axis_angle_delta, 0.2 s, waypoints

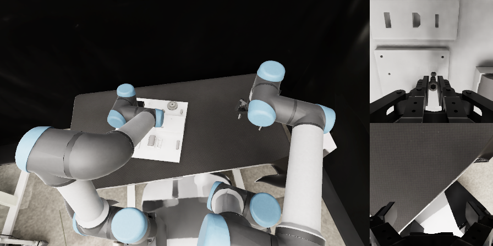R 323 -254 306, -2 0 -100, -68 -73 1, 85. L 473 265 59, -16 6 -99, -23 -97 -2, 11. Camera -118 43 1085, 51 -3 -86, -10 -99 -2

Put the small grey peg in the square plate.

left position: 0.1 -0.1 -0.6; gripper: 0.0
